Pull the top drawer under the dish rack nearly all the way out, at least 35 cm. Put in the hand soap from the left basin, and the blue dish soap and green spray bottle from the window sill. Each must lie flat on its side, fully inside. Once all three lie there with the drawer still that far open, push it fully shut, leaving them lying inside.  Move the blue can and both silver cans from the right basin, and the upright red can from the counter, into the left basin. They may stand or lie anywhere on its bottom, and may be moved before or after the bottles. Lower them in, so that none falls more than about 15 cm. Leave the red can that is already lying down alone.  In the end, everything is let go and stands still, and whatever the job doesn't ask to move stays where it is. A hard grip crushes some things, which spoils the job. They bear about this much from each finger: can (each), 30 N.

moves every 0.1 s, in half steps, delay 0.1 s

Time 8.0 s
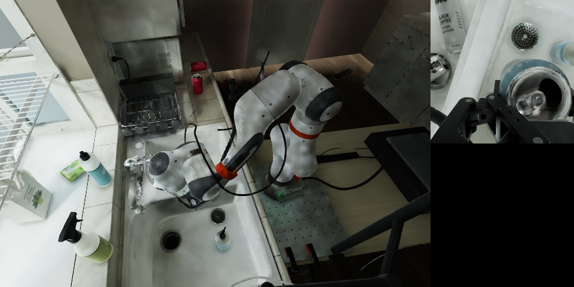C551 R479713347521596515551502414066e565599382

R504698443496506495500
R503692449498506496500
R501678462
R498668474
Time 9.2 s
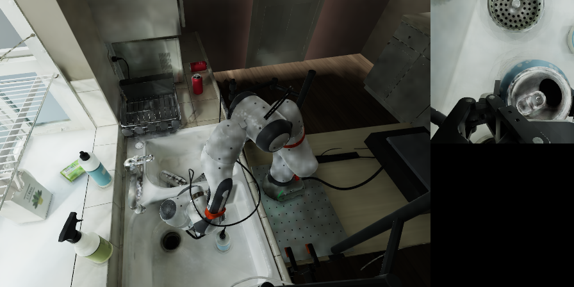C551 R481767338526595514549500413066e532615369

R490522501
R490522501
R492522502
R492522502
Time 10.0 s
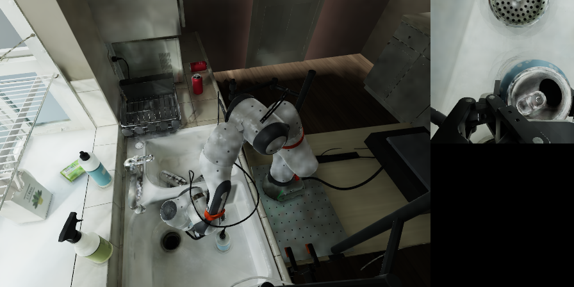C551 R480770338525596514548500412066e531617368

hold
hold
hold
R500500500500500500522
R500498500500500500522
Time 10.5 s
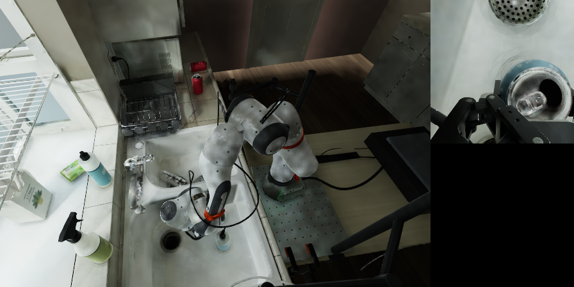C551 R480770338525596514548500412067e530617368

R498488499500500500519
R495476497500500500510
R489442495
R486410496499500502500
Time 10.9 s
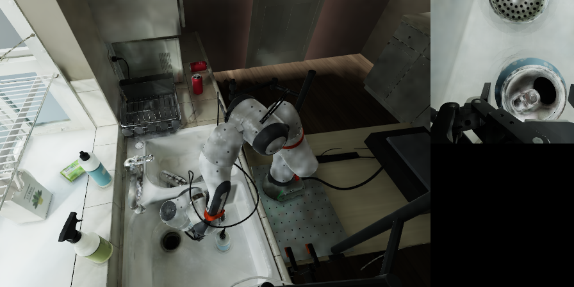C551 R479770337524596514548500412088e531617368

R487358501495502504500
R492320509493504507500
R501288517487506508500
R511272527483508511500
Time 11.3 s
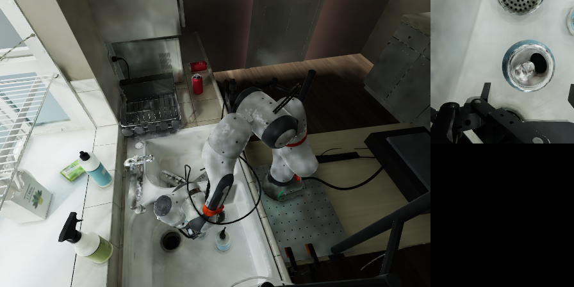C551 R472754336519597513547502412088e539611371

R521270533481508511500
R530272539480506513500
R530286549481504511500
R526300558483504511500
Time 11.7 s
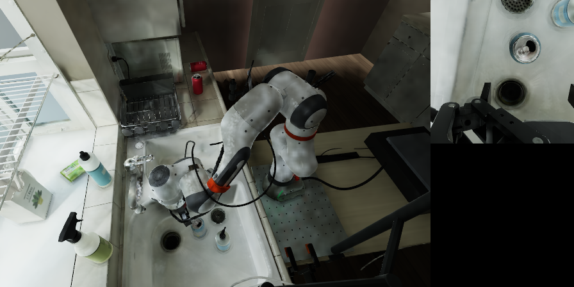C551 R468717340510599504542500409088e560600381

R518334589489502505500
R509362616496502499500
R496394648503500495500
R481414670510500492500
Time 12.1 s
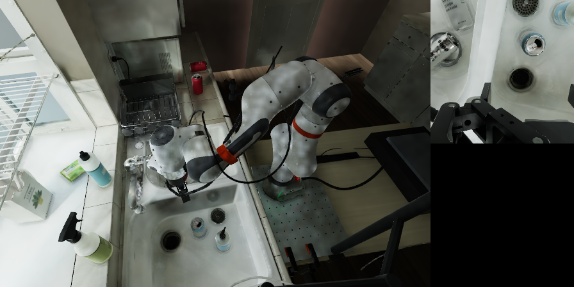C551 R467694356505600502538500407088e574597387

R473428686515498491500
R469432688518496488500
R468432687519496489500
R463434687519496486500
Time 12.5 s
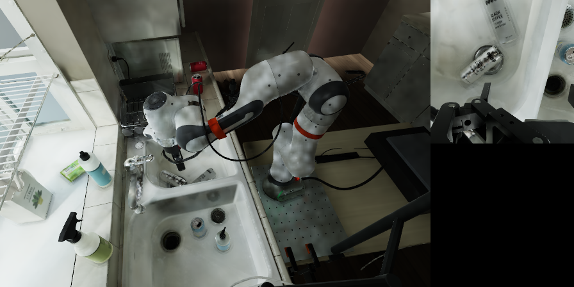C551 R462684382507599511535507407088e575597390

R460434684519496486500
R457436685519498486500
R455436684519498486500
R455436684517498485500
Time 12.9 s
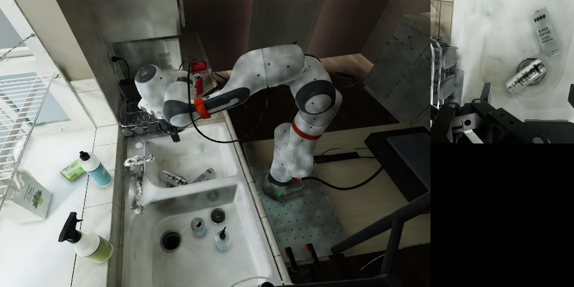C551 R456675412510597522534517407088e569598391

R453436684517498485500
R452434686517498485500
R453438684517496485500
R453440684515496484500
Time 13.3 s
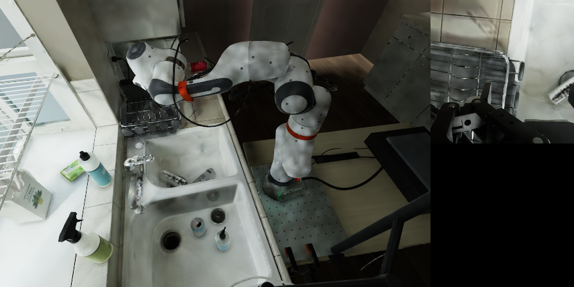C551 R450665442513594533532527409088e558600394

R468464680510496485500
R480484676504498486500
R509526669496496488500
R532558662488494490500
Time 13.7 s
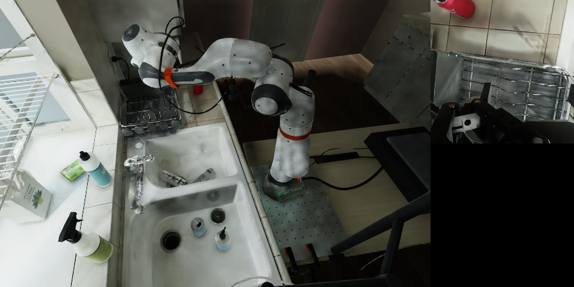C551 R446661474519590540532533411088e545606400

R549588655480494494500
R556604647475492498500
R567608642473492501500
R575608638472492506500
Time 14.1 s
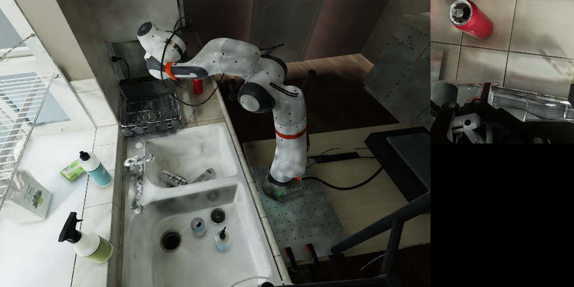C551 R454672497523591535533527410088e540610407

R591592632475492512500
R604576626479492517500
R622556621485494523500
R632542616487494530500
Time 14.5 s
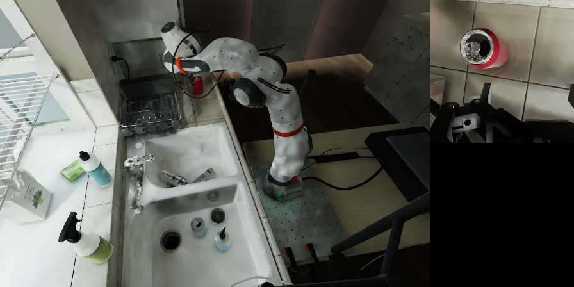C551 R470685521520594528533521408088e540612416

R638534610490496534474
R643528606491496535474
R643524604493494536478
R640524604493494536488
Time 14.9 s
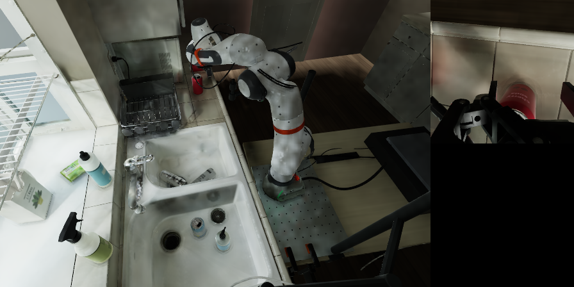C551 R495692546506596526528524407064e548612424

R639524606495494537500
R634526612496496536500
R619538600496496536500
R600548588494494534500
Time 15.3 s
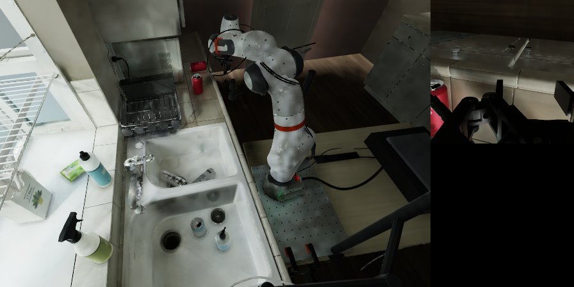C551 R520696562492597524523525406062e554614432

R560572532487492537500
R529590485482492538500
R496612426475490541500
R478624378469488544500
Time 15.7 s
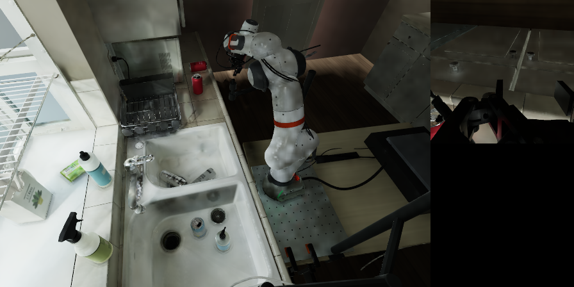C551 R530707566479596518519522404062e559617439

R470630349466488545500
R473628334465490546500
R475612338469490544500
R478596349472492542500
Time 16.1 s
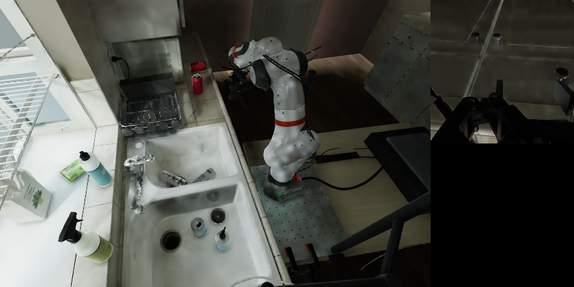C551 R528730548461592500519508402062e561618440

R481564384480492534500
R482538414486494529500
R484510448493496522500
R483492472498496518500
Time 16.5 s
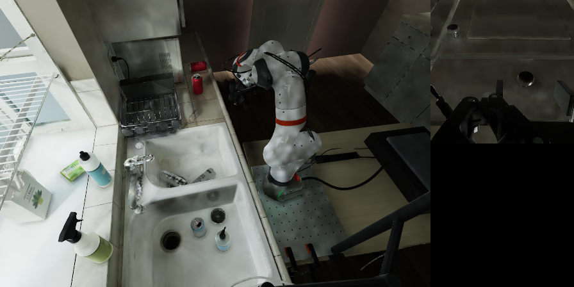C551 R527743531451587488521498402062e563618441

R484482485500498514500
R484480487502498516500
R486480488502498516500
R488480490502498516500
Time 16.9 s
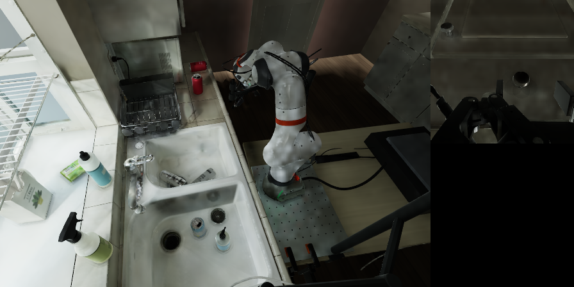C551 R526744530450586488521498402062e563618442

R493482488502498511500
R497484491500498507500
R497488491
R497492493
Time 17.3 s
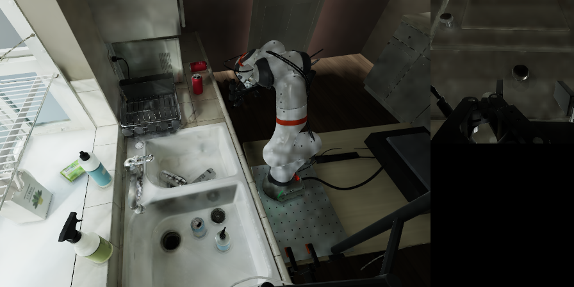C551 R525742529445583487522499402062e565617441

R498498496
hold
hold
R501504503
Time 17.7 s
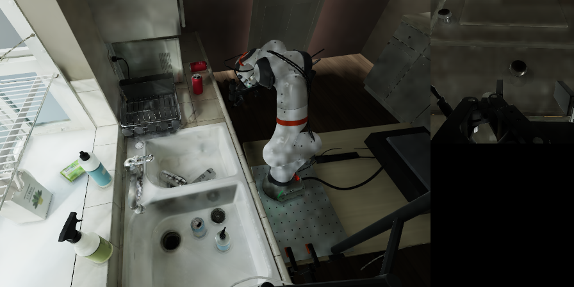C551 R525741528445582487522499402062e565617441

R501502503
R501502503
R501502503
R501502503
R501502503
R501502503
R501502503
R501502503
R501502503
R501502503
R501502503
R488518500
R475536498
R458560494
R443582491
R445586493
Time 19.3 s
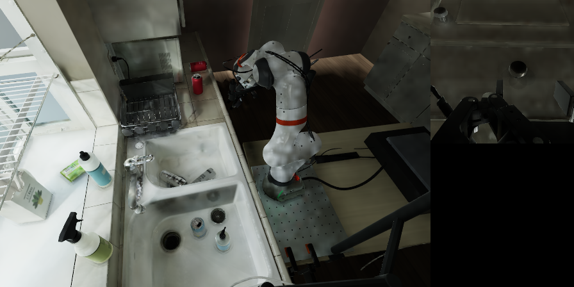C551 R521745527445582486522499402062e563618442

R450582496
R463564502
R471548507
R482528512
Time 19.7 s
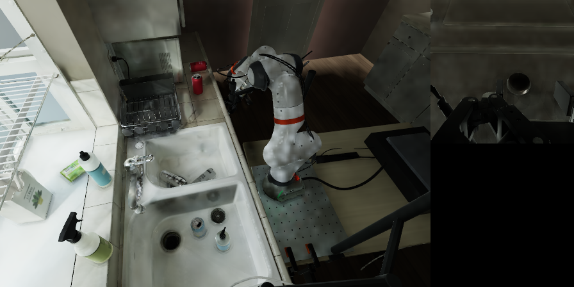C551 R514756524446583486522497402062e559623445

R490516515
R495510516
R495508516
R494508513504500501460
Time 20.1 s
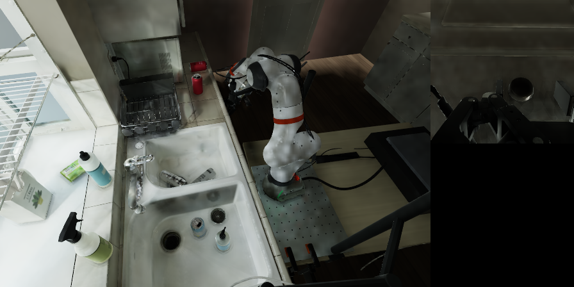C551 R513758524446583486522498402062e559624446

R494508513504500501460
R496508509504500501460
R496506507502500501460
R510504507500500500461
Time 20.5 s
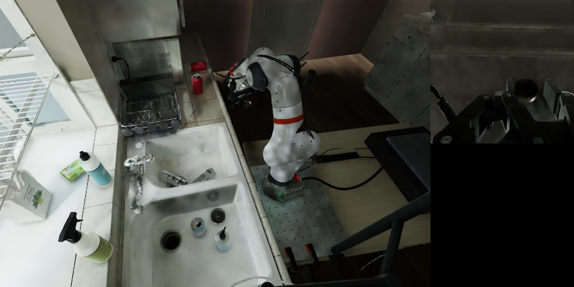C551 R513759526445583488522500402034e558624447

R525502502500500500471
R554502509499500497471
R583502516499500497471
R623504524501500491490
